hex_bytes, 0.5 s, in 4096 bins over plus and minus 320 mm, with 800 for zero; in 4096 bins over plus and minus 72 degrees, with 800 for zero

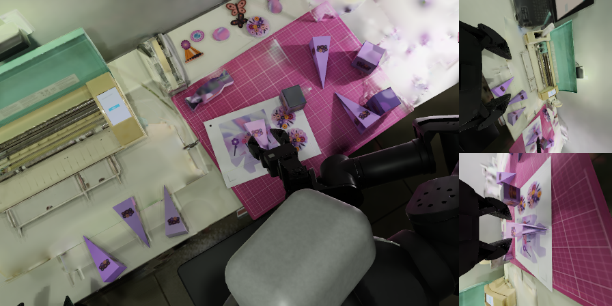R 94 1080 285, -28 69 66, -93 -3 -37, 52. L -399 901 -127, -12 61 78, 99 1 15, 92. Camera 1140, 0 98 21, 100 0 0

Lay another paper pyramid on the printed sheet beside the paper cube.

6D98106F28018018016E2800800800800800800000
